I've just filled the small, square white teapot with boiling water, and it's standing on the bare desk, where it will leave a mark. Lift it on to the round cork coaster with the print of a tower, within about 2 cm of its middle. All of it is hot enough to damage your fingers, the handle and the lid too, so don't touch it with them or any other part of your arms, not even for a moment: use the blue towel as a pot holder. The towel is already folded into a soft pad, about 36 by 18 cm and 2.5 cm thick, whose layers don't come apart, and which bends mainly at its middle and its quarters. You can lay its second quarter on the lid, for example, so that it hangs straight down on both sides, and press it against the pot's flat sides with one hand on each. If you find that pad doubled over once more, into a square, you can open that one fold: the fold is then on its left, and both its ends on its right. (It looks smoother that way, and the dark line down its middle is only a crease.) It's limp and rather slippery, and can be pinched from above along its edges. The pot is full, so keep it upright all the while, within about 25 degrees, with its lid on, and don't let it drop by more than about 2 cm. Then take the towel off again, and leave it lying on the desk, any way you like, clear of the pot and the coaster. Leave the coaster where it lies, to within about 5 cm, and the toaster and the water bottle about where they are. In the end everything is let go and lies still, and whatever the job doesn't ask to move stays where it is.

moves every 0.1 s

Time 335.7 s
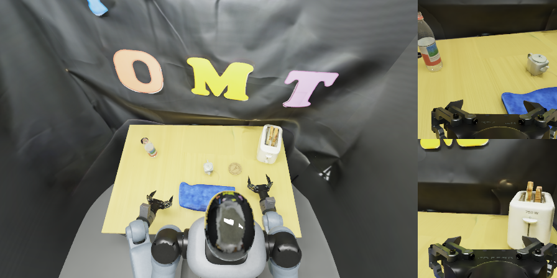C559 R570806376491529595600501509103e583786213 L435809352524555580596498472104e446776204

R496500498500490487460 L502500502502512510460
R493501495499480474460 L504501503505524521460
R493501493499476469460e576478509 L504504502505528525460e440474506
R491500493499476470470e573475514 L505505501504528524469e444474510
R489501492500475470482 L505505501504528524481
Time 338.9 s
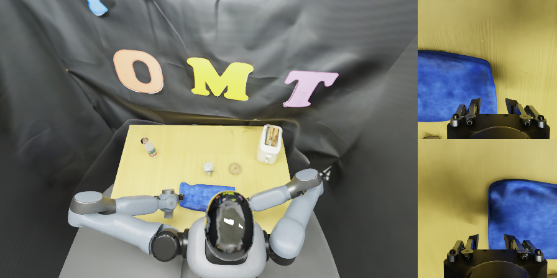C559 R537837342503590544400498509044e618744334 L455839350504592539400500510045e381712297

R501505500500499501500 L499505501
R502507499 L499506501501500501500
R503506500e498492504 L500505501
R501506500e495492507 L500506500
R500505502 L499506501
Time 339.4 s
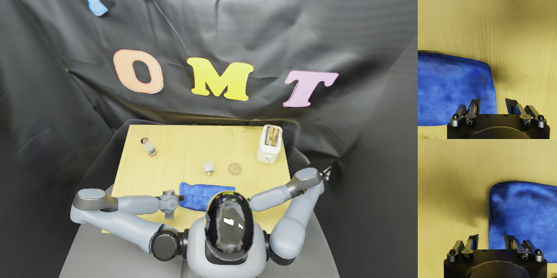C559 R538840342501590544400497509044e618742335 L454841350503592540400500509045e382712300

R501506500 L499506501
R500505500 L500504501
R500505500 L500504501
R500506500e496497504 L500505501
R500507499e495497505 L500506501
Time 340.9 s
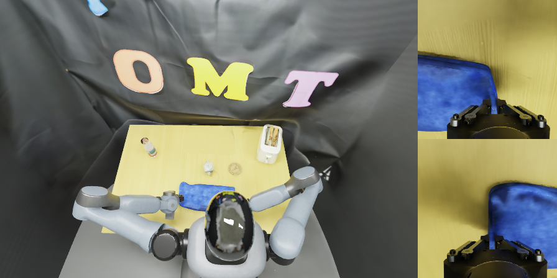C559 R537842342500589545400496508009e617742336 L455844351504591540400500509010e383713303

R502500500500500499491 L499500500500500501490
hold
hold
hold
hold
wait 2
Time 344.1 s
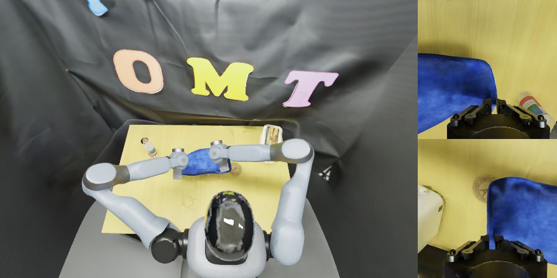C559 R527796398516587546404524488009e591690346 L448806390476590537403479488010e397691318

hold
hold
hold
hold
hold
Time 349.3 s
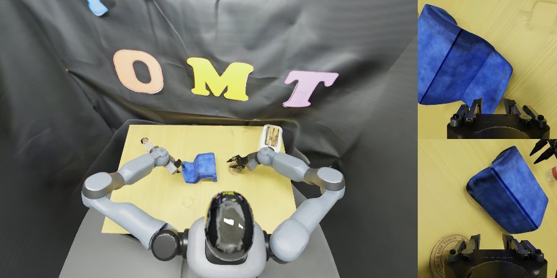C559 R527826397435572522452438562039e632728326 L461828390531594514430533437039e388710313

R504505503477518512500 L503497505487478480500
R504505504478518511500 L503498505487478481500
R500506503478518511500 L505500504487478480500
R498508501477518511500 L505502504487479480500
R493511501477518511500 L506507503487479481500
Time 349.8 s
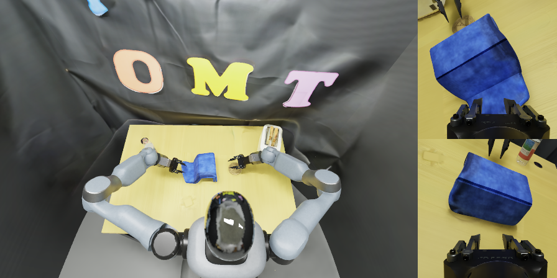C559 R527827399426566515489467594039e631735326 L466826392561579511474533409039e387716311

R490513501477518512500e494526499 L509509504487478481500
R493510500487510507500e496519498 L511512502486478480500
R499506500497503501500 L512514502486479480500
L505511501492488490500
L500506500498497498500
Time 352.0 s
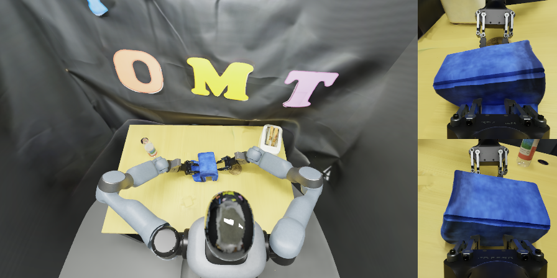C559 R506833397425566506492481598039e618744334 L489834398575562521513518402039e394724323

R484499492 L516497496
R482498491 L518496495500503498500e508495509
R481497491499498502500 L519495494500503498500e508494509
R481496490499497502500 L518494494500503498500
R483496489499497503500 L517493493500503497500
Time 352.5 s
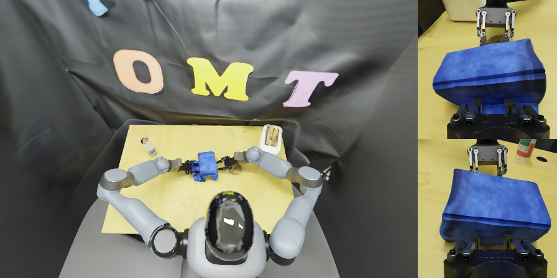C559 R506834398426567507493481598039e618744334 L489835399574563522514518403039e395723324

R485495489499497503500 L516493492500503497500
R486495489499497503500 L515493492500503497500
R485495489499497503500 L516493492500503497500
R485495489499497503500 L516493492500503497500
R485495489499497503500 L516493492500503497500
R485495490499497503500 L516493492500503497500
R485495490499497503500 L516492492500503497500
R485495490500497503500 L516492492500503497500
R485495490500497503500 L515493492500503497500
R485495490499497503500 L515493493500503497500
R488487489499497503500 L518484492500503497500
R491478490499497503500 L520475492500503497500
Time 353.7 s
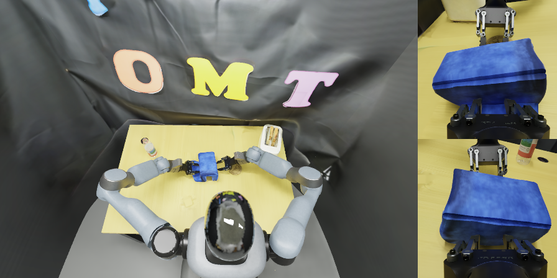C559 R506833397426567506492482598039e619744333 L490834398574564521513517402039e396723325

R502475489500502503500 L531472493501507497500
R512478490500506503500 L540475495501511497500
R519484487500507503500 L548481493500513497500
R519486489500507503500 L549485495500512497500
R514488490500505503500 L543487494500510497500
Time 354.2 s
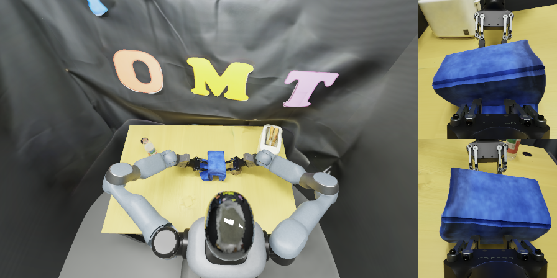C559 R521828396428567516505482598039e631739324 L505827398576563511499518402039e402721331

R514490491500505503500e517502477 L543489493500509497500
R518490491500506503500e518503474 L546491491500510497500
R516491492500505503500 L544492491500509497500
R515492494501503503500 L543493491500508497500
R518492494501503503500 L545495490500508497500
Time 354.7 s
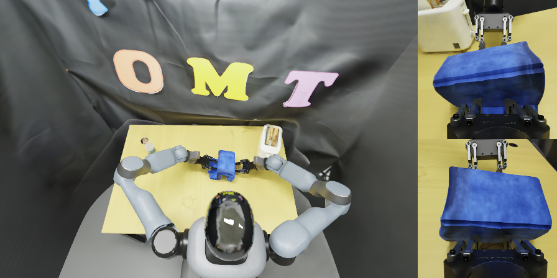C559 R536828394430568524517483597039e640739313 L521826398578563503488519402039e411722340

R515493495501503503500 L542495490500508498500
R509494496501503504500 L537497490499507498500
R506495496501502504500 L533499490499507498500
R505495496501502503500 L531500488499507497500
R500494497502501503500 L527499489499506497500
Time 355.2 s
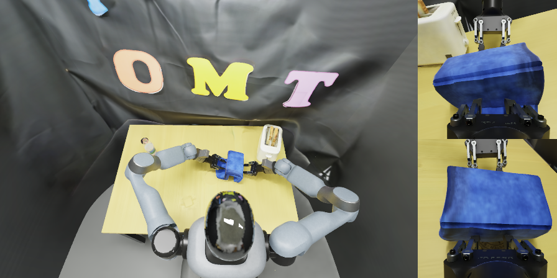C559 R548831393432568529524483596039e644737306 L533827398578563497480519404039e421724346

R495493498502500503500e502504493 L522498489499505498500
R491495499501499503500 L519500489499503498500
R488495500501499504500 L516502490499502498500
R488496500501498504500 L515503489499502498500
R487495501502498503500 L514502490499503498500
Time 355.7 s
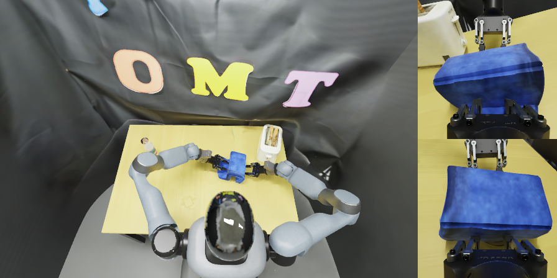C559 R551833393433568530526483595039e645739304 L536830398577563496479519404039e424726347

R486496501502498503500 L513502490499503498500e511500505
R484497500501498503500 L512503489499503498500e511499505
R484498499501498503500 L511502488499503498500
R485497498501498503500 L512500487498503498500
R486495498501498503500 L512498487498503498500
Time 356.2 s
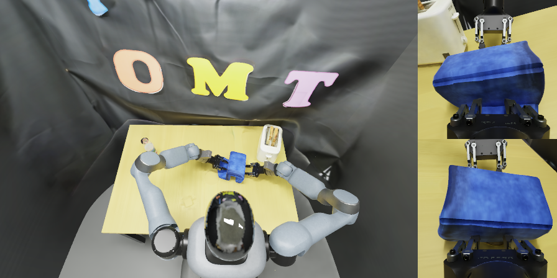C559 R551834393433567531526482595039e644739304 L536832399578563496479519404039e426726348

R486495498500497503500 L512498487499503498500
R486495498500497503500 L512498486499503498500
R486494498501498502500 L512498486499503498500
R486494497 L512497486498503498500
R486494497500498503500 L512497486498503498500
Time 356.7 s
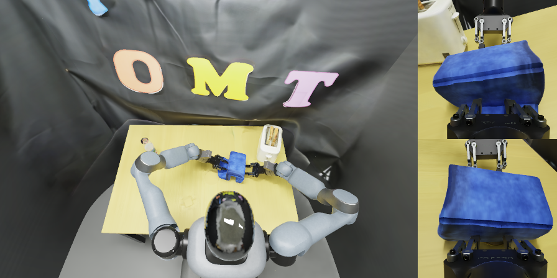C559 R551835393433567531526482595039e644739304 L536832398578563496479519404039e426726348

R486494497500498503500 L512497486499503498500
R486494497501498503500 L512497487499503498500
R486494498501498502500 L511497487499503498500
R486493497500498502500 L511497487498503498500
R485493497500498503500 L511497487498503498500
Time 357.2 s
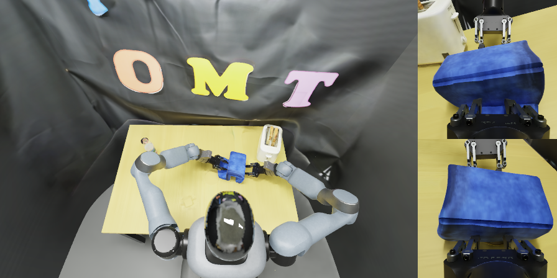C559 R551835393433567531526482595039e644739304 L536832398577563496479519404039e426726348

R486493498501498503500 L512497487499502498500
R486493498501498503500 L512497487499502498500
R486493498501497503500 L511497487499503498500
R486493497501497503500 L511497487498503498500
R486493498501498503500 L511497487498503498500
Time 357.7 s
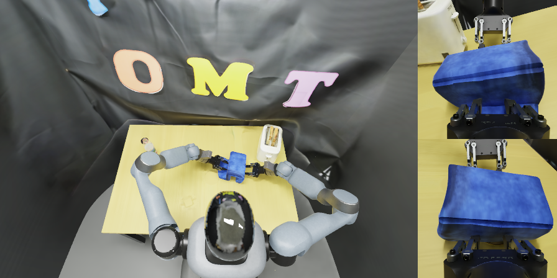C559 R551835393432567531526482595039e644739304 L536832398577563496479519404039e426726348

R485493498501498503500 L511497488499503498500
R485493498501498502500 L511497488499503498500
R486493498500498502500 L511497488499503498500
R486493498500498503500 L511497488499503498500
R485493498501498503500 L511497488499503498500
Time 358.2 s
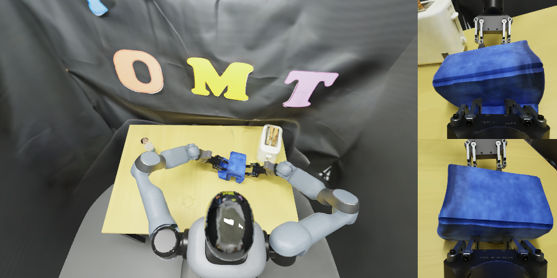C559 R551835393433567531526483595039e644739304 L536832398578563496479519404039e426726348

R485493498501498503500 L511497488499503498500
R485493498501498503500 L511497488499503498500
R486492498501498503500 L511497488499503498500
R486487499500497500500 L511493489498502495500
R486482500500497498500 L511488490497502493500
R485480504500498497500 L510490494497502492500
R485483506500498498500 L510493498498502492500
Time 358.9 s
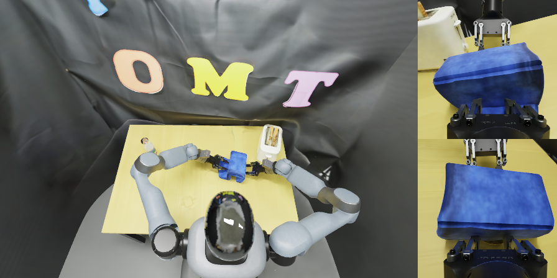C559 R552833394438572529525483595039e644738305 L537829398582557494480519404039e425728348

R483486504 L509497496498502495500
R483491503501497501500 L509500494499502497500e510500504
R484494502 L511500493499502497500e511499505
R484496501501498501500 L511501492499503497500
R484497500 L511502491499503497500
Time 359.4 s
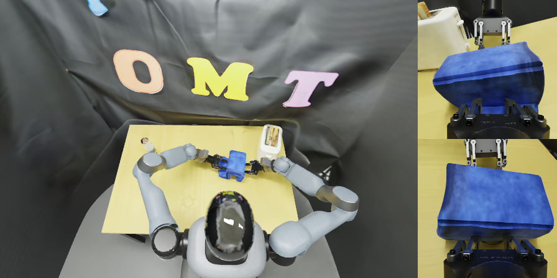C559 R551834395440575529524482595039e644737307 L536831400583555494481519404039e427730349

R483497499501498503500 L511503490499502497500
R484495500501498503500 L511500490499502498500
R484493500501498503500 L512497490499502498500
R484492500501497503500 L512496490499502498500
R484492500501497503500 L512496490499503498500
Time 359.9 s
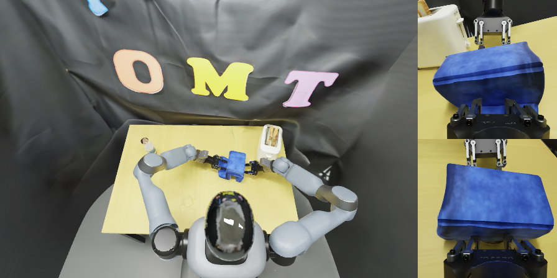C559 R551835395440575529524483595039e643738307 L536833400584555494481519404039e428731349

R484492500501498503500 L512495490499503498500
R484492499501498503500 L512495490499502498500
R484491499501498503500 L512495489499502498500
R484492499501498503500 L512495489499502498500
R484492499501497503500 L512495489499503498500
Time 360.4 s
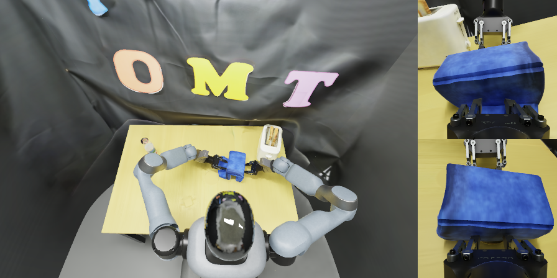C559 R551835395440575529524483595039e643738307 L536833400583555494481519404039e428731349

R484491498501497503500 L512495489499503497500
R484491499501498503500 L512495489499503497500
R484491499501498503500 L512496489499502498500
R484491499501498503500 L512495489499502498500
R484491499501498503500 L512495489499503498500
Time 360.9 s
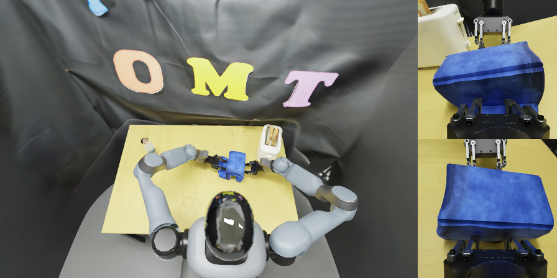C559 R551835395440575529524483595039e643738307 L536833400583555494481519404039e428731349

R484491499501497503500 L512495489499503498500
R484491499501497503500 L512495489499503498500
R484491499501498503500 L512495490499502498500
R484492499502498503500 L512495490499502497500
R484492499501498503500 L512495490499503497500
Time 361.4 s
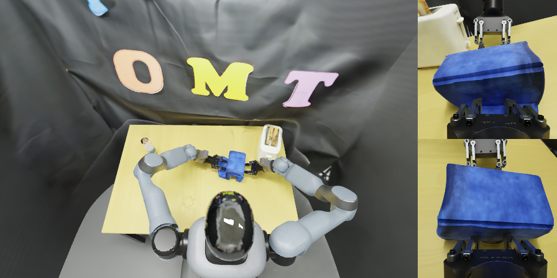C559 R551835395440575529524482595039e643738307 L536833400583555494481519404039e428731349

R484492498501497503500 L512495489499503498500
R484491499501497503500 L512495489499502498500
R485491499501498503500 L512494489499502498500
R485492499501498503500 L512495489499503498500
R484492499501498503500 L512495489499503498500
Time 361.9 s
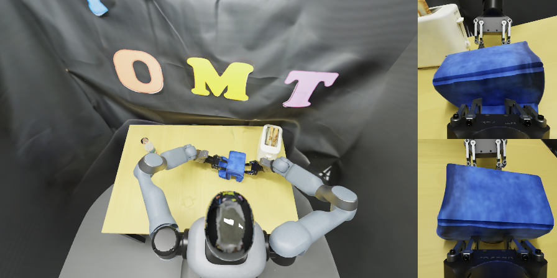C559 R551835395440575529524482595039e643738307 L536833400583555494481518404039e428731349

R484492498501498504500 L512495489499503498500
R484491498501497504500 L512495489499502497500
R484491499501497503500 L512495490499502497500
R485491499501498503500 L512495489499503498500
R484491499501498503500 L512494490499503498500
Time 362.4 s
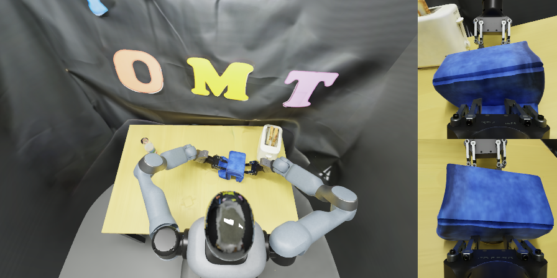C559 R551835395440575529524482595039e643738307 L536833400583555494481518404039e428731349

R484491499501498503500 L512494490499502498500
R485491499501498503500 L512495490500502497500
R485491499501498503500 L512495490499502497500
R484491499501498503500 L512495489499503498500
R484491499501497503500 L512495489499503498500
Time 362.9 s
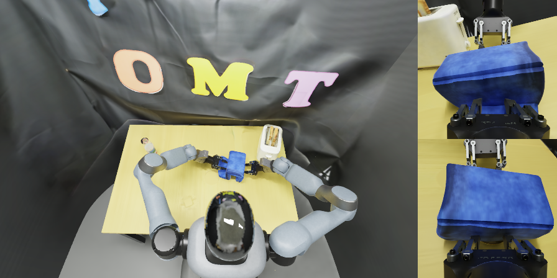C559 R551835395440575529524482595039e643738307 L536833400584555494481519404039e428731349

R484491499501497503500 L512495489499503498500
R484491499501498503500 L512495490499502498500
R484491499501498503500 L512495490499502498500
R484491499501498503500 L512495490499503498500
R484491499501498503500 L512494490499503498500
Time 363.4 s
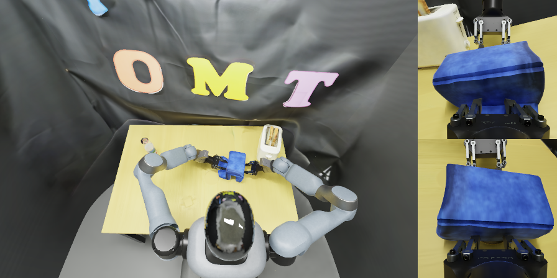C559 R551835395440575529524482595039e643738307 L536833400583555494481518404039e428731349

R484491499501497503500 L512494490499502497500
R485491499501497503500 L512494490500502497500
R485491499501498503500 L512494490500502497500
R484492499501498503500 L512495489499503498500
R484492499501498503500 L511495489499503498500
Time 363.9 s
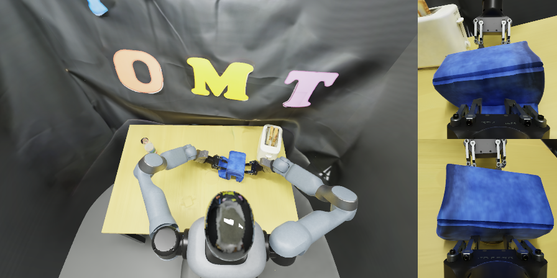C559 R551835395440575529524482595039e643738307 L536833400583555494481519404039e428731349

R484492499501497503500 L511495490499503498500
R484492499501497503500 L512495490499502498500
R484491499501498503500 L512495490499502498500
R484491499501498503500 L512494490499502498500
R484491499501498503500 L512494490499503497500
R484491499501498503500 L512494490499503497500
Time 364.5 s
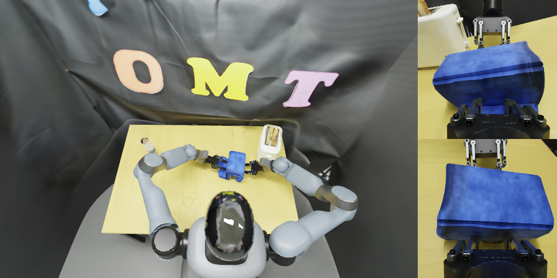C559 R551835395440575529524483595039e643738308 L536833400583555494481518404039e428731349

R485491499501498503500 L512495490499502498500
R485491499501498503500 L513495490
R485491499501498503500 L513495490499502498500
R485491499501498503500 L512494490499503497500
R485491499501497503500 L512494490499503497500
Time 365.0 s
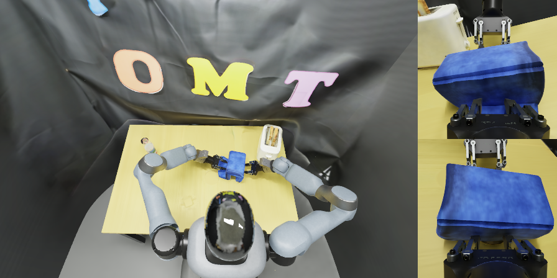C559 R551835395440575529524483595039e643738308 L536833400583555494481518404039e428731349

R485491499501497503500 L513495490499502498500
R485492499501498503500 L513495490
R485492500501498503500 L513494490500502498500
R485492499501498503500 L512494490500503497500
R485492499501498503500 L512494489499503497500
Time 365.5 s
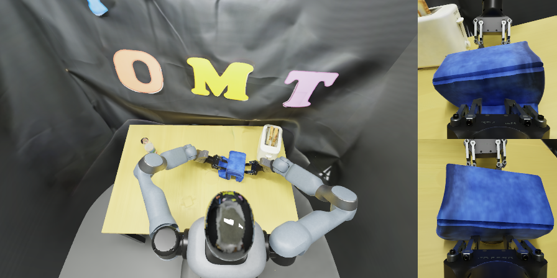C559 R551835395440575529524482595039e643738308 L536833400583555494481519404039e428731349

R484492498501498504500 L512495489499503498500
R484491498501498504500 L512495490499502498500
R484491499501497503500 L512495490499502498500
R485491499501497503500 L512495490499502498500
R485491499501498503500 L512494490499502497500
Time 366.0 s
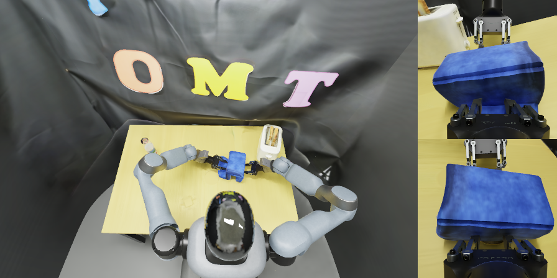C559 R551835395440575529524483595039e643738307 L536833400583555494481519404039e428731349

R485491499501498503500 L512494490499502497500
R484491499501498503500 L512494490499502498500
R494492497501498503500 L503495492499503498500
R503492494501498503500 L494496495499503497500
R513484489501498503500 L480490501505505501500
R522480486 L467485507511508507500
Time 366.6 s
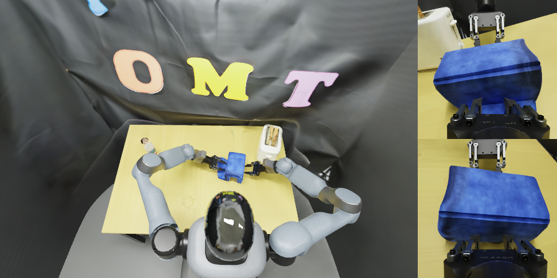C559 R554831392437573528522483596039e646736303 L531831398582556491474522406039e426728348

R522478481500505500500 L471482509518512511500
R516478474500509500500 L480487505522515514500
R508479467500509501500 L486490499523517515500
R506480466500509501500 L488490500523518515500
R504482464499509501500 L490492498523518516500
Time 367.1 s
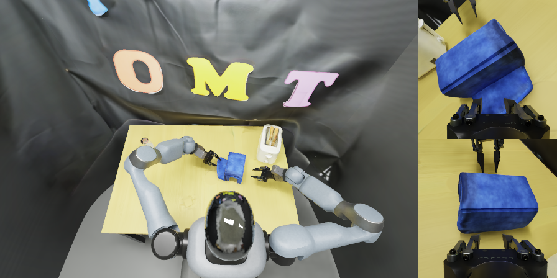C559 R563820380443573538538482591039e653727283 L520826401561579499442544432039e425709347

R504482464499508501500 L492494498523517516500e503470496
R503484463499508501500 L495496496522517515500e505475496
R504485463499508501500 L498497496522517514500
R502486461499508501500 L498500496523517515500
R502486462499508501500 L498504495522517516500
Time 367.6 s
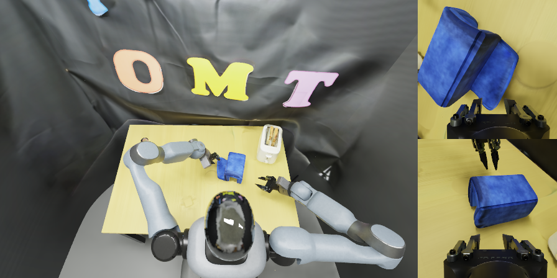C559 R568812364449572547552482584039e655718263 L517826402538590521413542473039e431696347

R499492475499504501500 L499508493522518516500
R498498490 L499509495523518515500
L498513493522517515500
L498515494521516516500e528506509
L501522493515512512500e519520510
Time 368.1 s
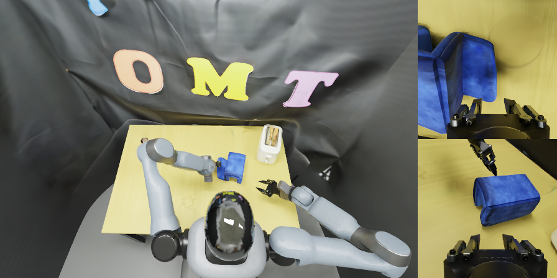C559 R568811360450572547554483583039e654715258 L516833402522585548403517514039e445692350

L506528492509507506500
L503518494504503503500
L499507498e500507502
L498500502e495502500
hold
